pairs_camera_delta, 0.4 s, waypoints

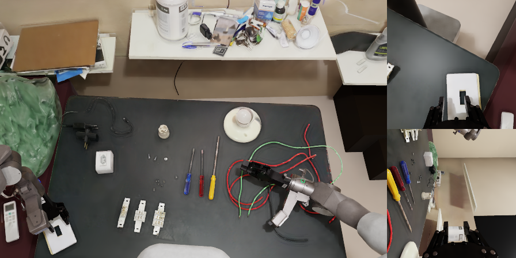R 161 114 1092, -92 -37 16, 1 -42 -91, 29. L -419 297 1100, 24 77 59, -87 44 -21, 40. Camera 1198, 0 -42 -91

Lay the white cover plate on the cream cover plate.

R: position x=+0 y=+0 z=+0 rotation rx=+0.0 ry=+0.1 rz=+0.0 grip=+1 | L: position x=+0 y=-7 z=-7 rotation rx=+0.7 ry=+0.1 rz=+0.1 grip=-1
